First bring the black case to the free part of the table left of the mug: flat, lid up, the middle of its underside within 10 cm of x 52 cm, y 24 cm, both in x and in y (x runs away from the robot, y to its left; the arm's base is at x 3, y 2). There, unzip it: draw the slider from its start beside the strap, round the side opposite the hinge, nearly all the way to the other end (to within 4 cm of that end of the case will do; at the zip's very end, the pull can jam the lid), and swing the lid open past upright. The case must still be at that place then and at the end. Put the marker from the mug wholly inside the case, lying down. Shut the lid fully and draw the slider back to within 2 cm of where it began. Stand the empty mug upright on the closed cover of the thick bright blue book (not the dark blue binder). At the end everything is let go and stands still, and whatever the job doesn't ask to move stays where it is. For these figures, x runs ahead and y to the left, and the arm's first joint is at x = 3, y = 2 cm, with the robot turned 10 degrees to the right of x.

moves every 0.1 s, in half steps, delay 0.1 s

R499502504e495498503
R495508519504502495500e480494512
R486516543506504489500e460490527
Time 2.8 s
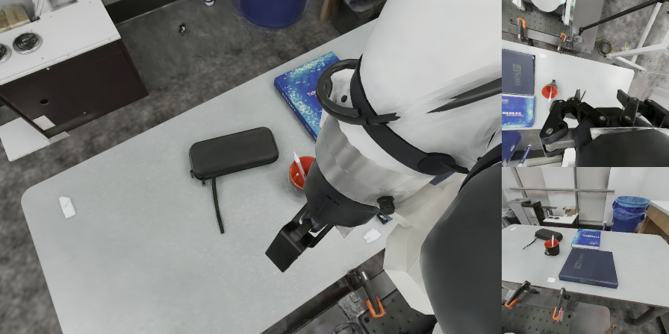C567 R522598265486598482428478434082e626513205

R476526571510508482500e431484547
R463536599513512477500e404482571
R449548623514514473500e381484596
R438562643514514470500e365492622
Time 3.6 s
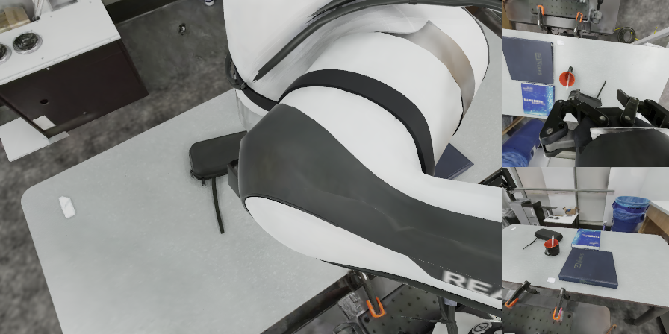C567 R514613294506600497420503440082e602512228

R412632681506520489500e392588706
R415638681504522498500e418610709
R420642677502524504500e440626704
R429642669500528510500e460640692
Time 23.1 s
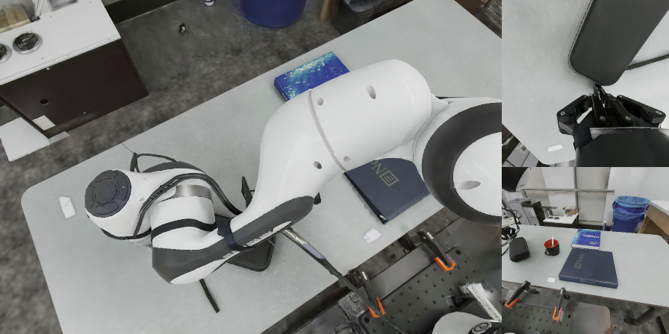C567 R454685279498600499519499402006e564570283

R514518530502544494495
R515518523502534494495
R514518521502528494495
R514518521502524494495
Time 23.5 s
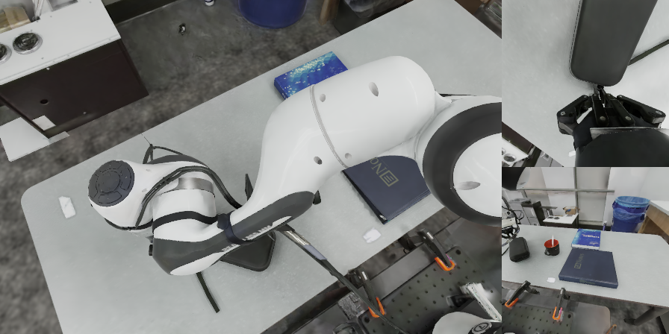C567 R454685283498600499498499400006e565570283

R514518521502524494495
R514518521502524494495
R513518516502516494495
R511518512502510494495
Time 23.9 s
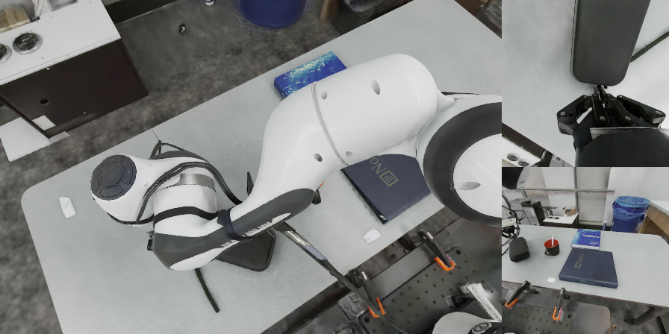C567 R455685285498600499487499401006e565569283

R511518509502506494495
R511518506502504494495
R511518506502502494495
R509518505
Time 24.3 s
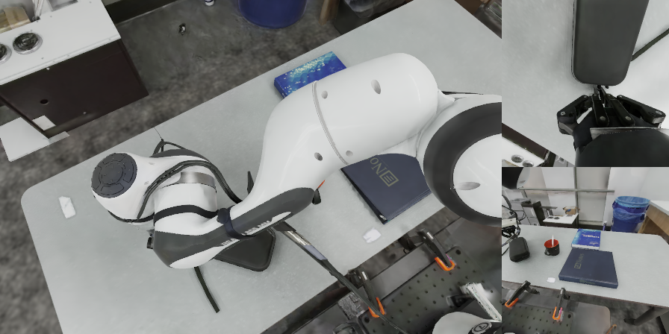C567 R455685286498600499484499401006e565569283

R509518505
R509518505
R514518514502506494495
R520518524502512494495
R522518533502520494495
R524518540501526496495
R523518542501526496495
R523518539501526496495
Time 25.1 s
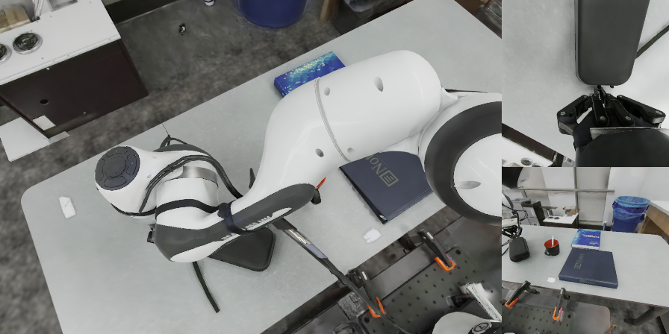C567 R456685290498600499475499403006e565569283

R523518535501528496495
R523518532499530494495
R524518530499534494495
R526518529499538494495
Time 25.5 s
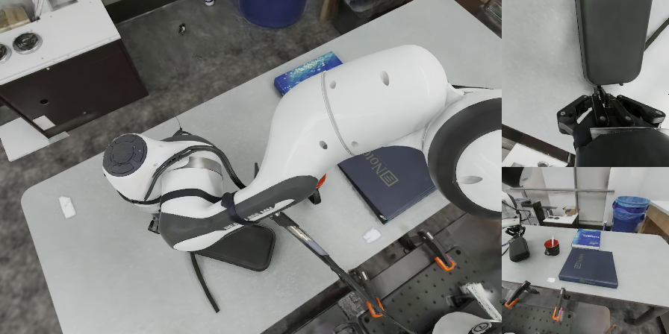C567 R457685295498600499462499407006e567569284

R528518526499542494495
R531518522499546494495
R535518521499550494495
R539518519499552494495
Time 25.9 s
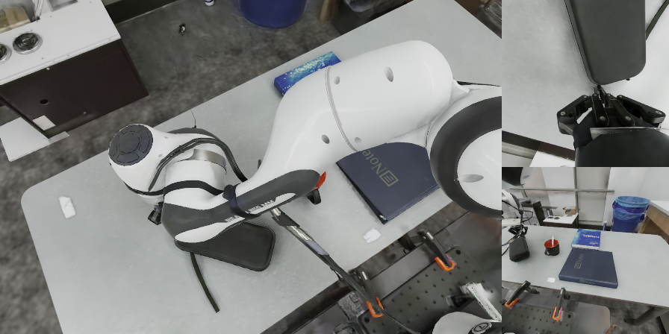C567 R459685299498600499441498419006e568568285

R543516514501554496495
R545516511502554494495
R549514506501554493495
R552514503501554493495
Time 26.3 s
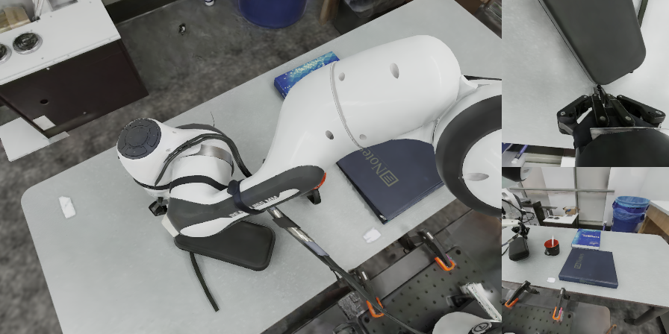C567 R461685301497600500423498436006e568566285

R552514499499556494495
R555514496499556494495
R556514491498556493495
R557514487498556493495
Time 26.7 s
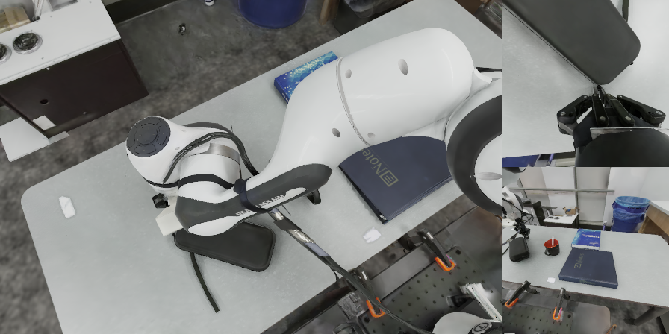C567 R465685303497600500409497459006e570563284

R556512481498554493495
R556512476498554493495
R555510473496552492495
R555510470496550492495
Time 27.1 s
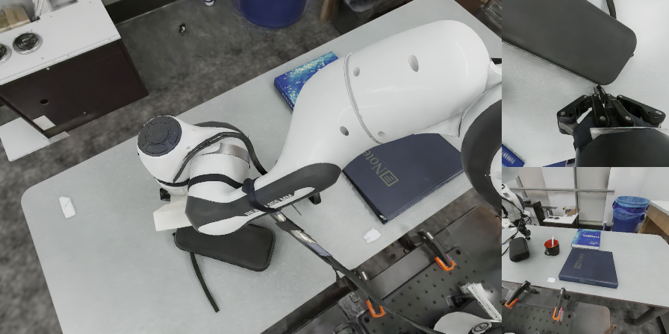C567 R470685304497600501401497489006e571559283

R554510469495546493495
R551510469497540495495
R544510468497530495495
R541510469497524495495
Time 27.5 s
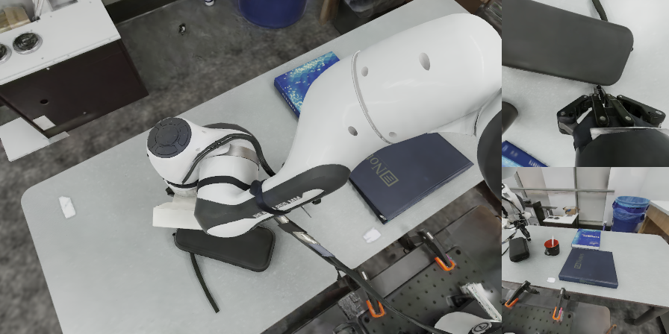C567 R474685303498600501400498508006e573556282

R540510470497520495495
R540510470497520495495
R540510470497518495495
R537510471497516495495
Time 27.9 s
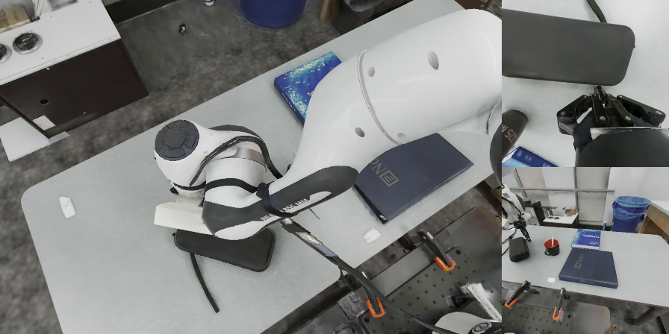C567 R476685302498600502402498518006e574553281

R531510471495512496495
R526510475495508496495
R521510474495504496495
R517510475497502495495
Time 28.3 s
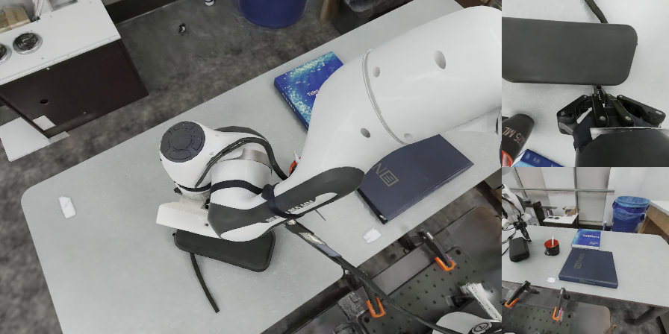C567 R478685302498600502403498523006e574552281

R517510475497502495495
R517510475497502495495
R517510475497502495495
R517510475497502495495
R529510474497506495495
R540510473497510495495
R554510469497508495495
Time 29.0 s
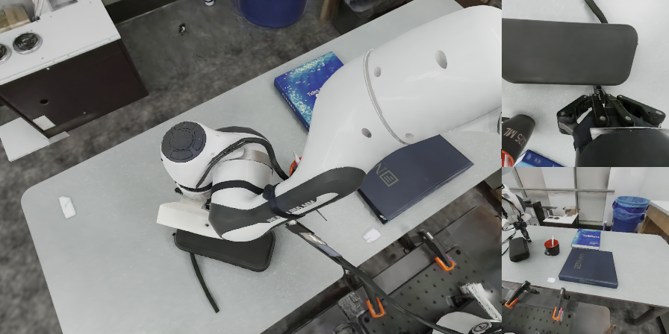C567 R479685301498600502403498525006e575551281

R562510465497506495495
R567510465497504495495
R571510463497502495495
R574508462497502495495
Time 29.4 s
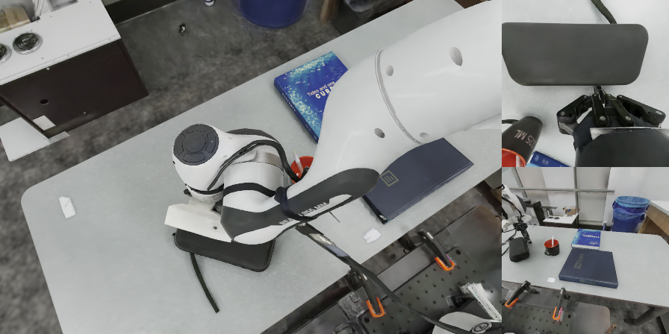C567 R485685300498600501404498527006e578548280

R574508462497502495495
R574508462497502495495
R574508462498500493495
R574508462499500494495
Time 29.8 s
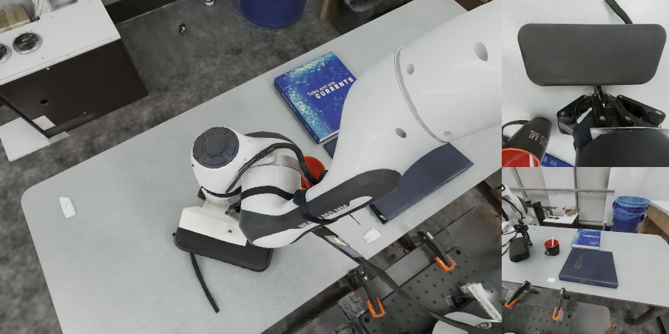C567 R491685298497600500404497528006e581545279

R574508462499500494495
R576508464499500494495
R577508465501500493495
R576506467501500493495
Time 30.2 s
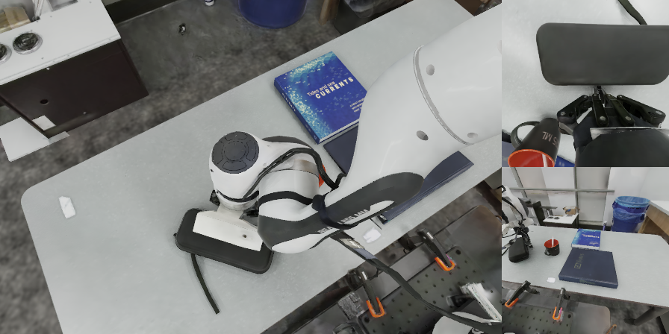C567 R498685295497600500404497528006e584541278

R578506468501498493495
R578506468501500493495
R576506469501500493495
R563506474501500493495
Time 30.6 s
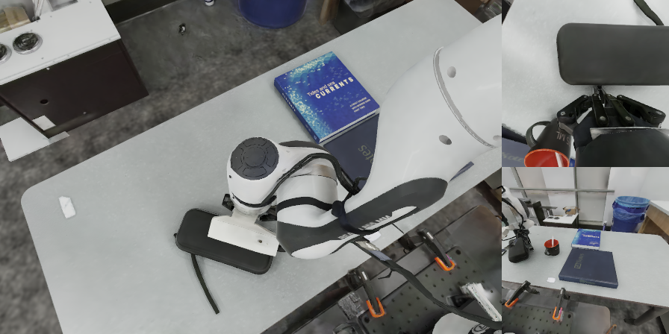C567 R505685293497600500404497528006e587538276

R557506477501504493495
R552506480499508494495
R544506481499508494495
R542506483499512494495
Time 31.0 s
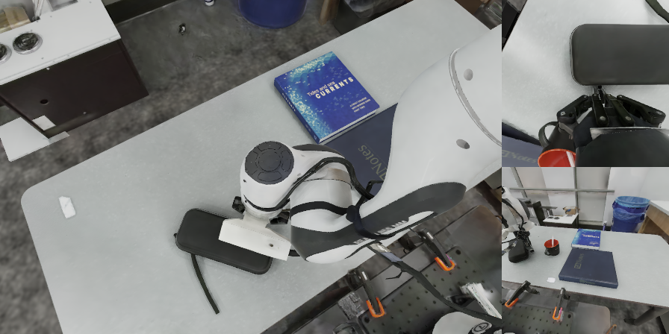C567 R511685291498600500405498531006e589535275

R541506484499514494495
R540506486499516494495
R540506486499518494495
R540506486499522494495
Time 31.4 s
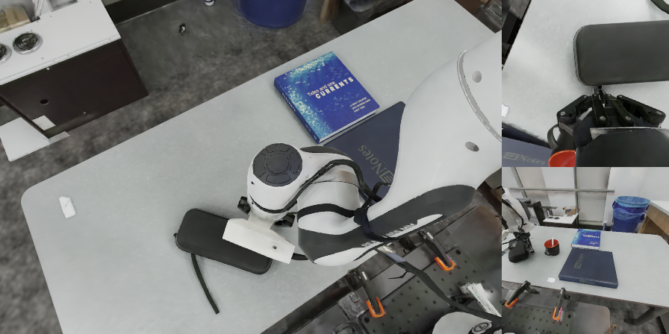C567 R513685290498600500407498536006e589534274

R538504485499522494495
R533504485499516494495
R526504487501510496495
R520504488501506496495
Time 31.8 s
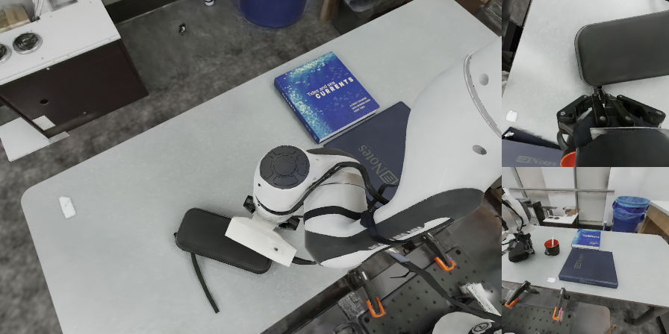C567 R516686290498600500411498545006e590533273

R516504490
R516504490
R515504491
R515504491
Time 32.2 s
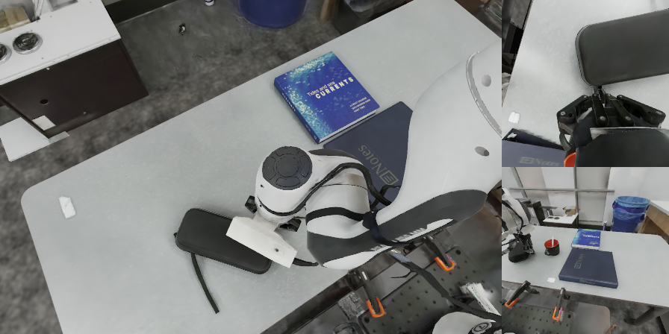C567 R517686290498600500411498546006e590533272

R515504491
R519504487499504494495
R521506481499506494495
R519506482499506494495
R519506482499504494495
R518506484
R515506484
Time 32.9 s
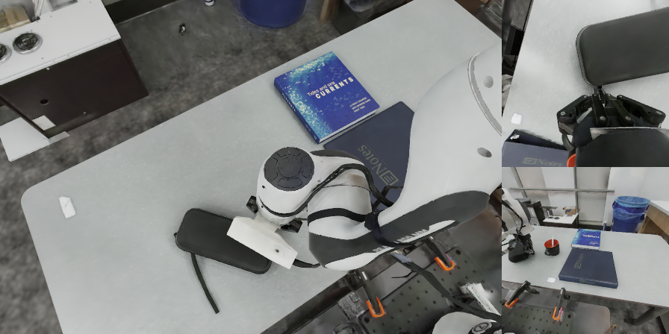C567 R517686289498600500412498548006e590532272

R514506486
R514506486
R514506486
R514506486
R514506486
R509504489501490496495
R502502494501478496495
R497502497501468496495
R492500501499460494495
R493500502499468494495
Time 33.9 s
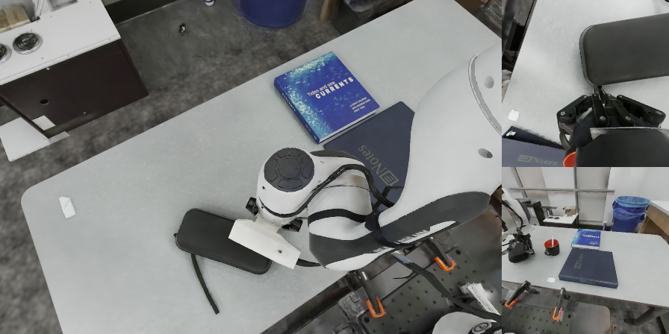C567 R517685289498600500409498541006e590532272

R495502503499478494495
R496502505499488494517
R498502506501492496517
R498502506501494496517
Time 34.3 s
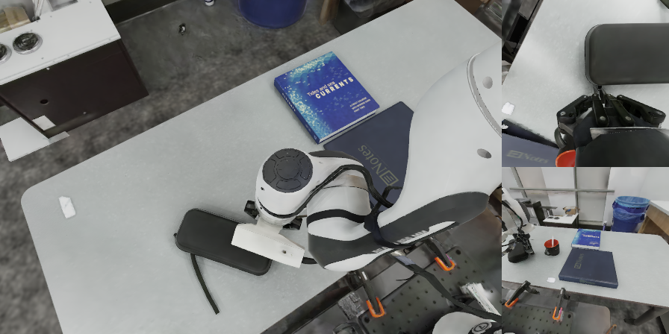C567 R517685289498600500406498533015e590532272

R498502506501494496508
R498500506500494497500
R497500503
hold
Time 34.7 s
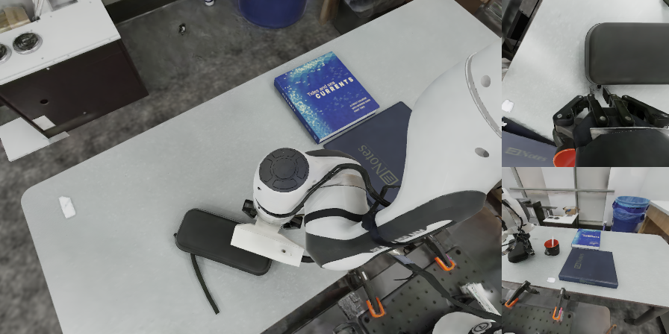C567 R516686289499600500405499531023e590533272

hold
hold
hold
hold
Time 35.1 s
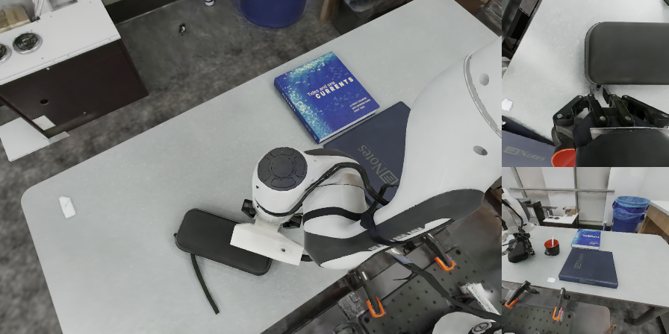C567 R516686289500600500405500530023e590533273

R523456513500502500540
R544412525500502500540
R547372528501502498540
R551348523505500497540
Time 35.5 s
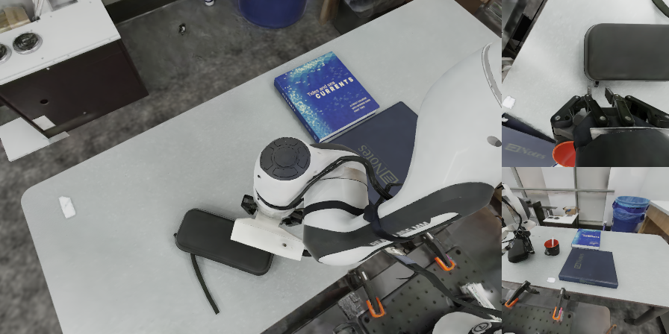C567 R516680291498600497405499530038e594531271

R546360509508500493540
R541382497509500492532
R538428492509500492523
R535462495509500492515
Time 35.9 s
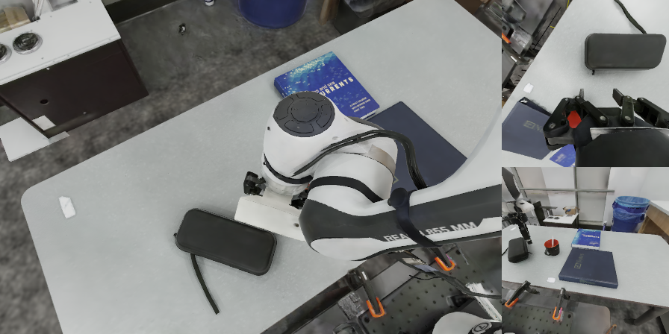C567 R518661294497600497405498530071e602520258

R532488498506502492507
R526498500504502495500
R520498501
R516498503
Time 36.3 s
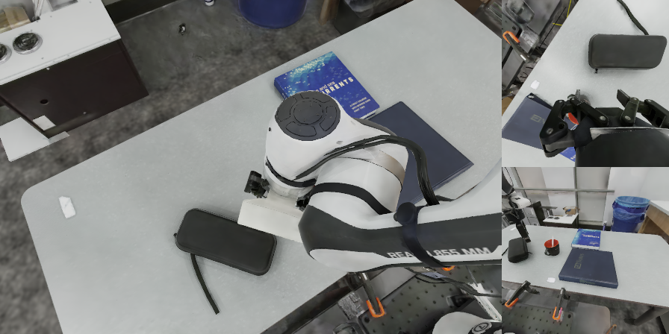C567 R521658293499600499404500529082e601517251

R510496503
R506496502
R502496501
hold
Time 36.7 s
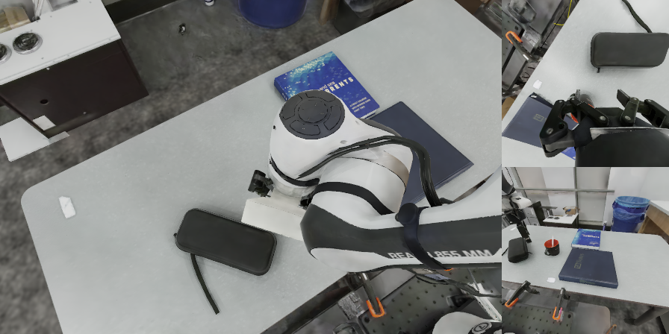C567 R523658293500600499405501530082e601516250

hold
R496500499
R494502498
R494502498
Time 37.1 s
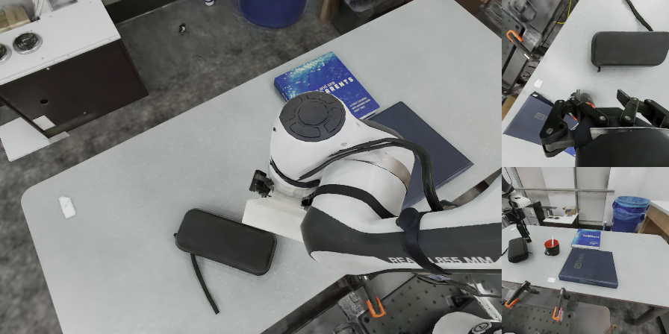C567 R523657293501600500405501530082e600516248

R494502498
R496502499
hold
R497502500496506502500e501502508
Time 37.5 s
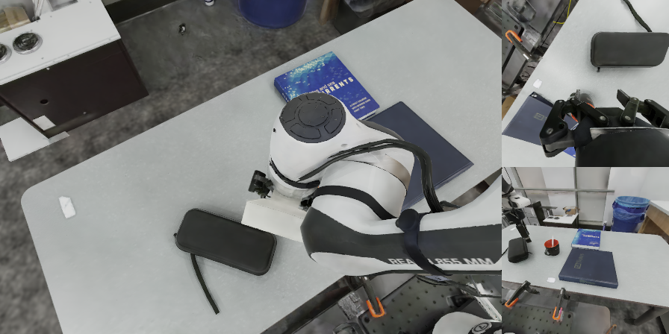C567 R523657293500600501405500530082e600516248

R497506500489522501500e502506520
R494510501479542501500e504514537
R491516498466566498500e503522559
R484522492451586497500e501534581
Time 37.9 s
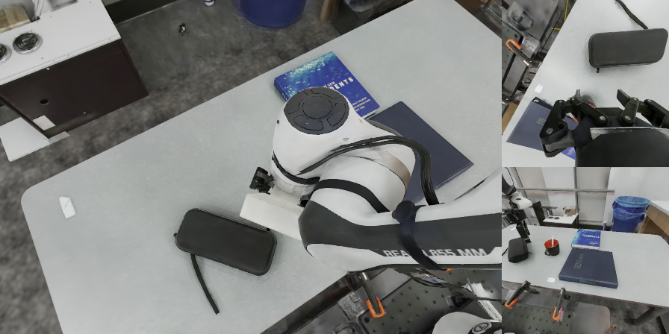C567 R523658293498600494410501544082e600517250

R478530482438602491500e498546601
R472538474426612484500e490560613
R464546468415616478500e481572621
R457550465412616472500e473582622
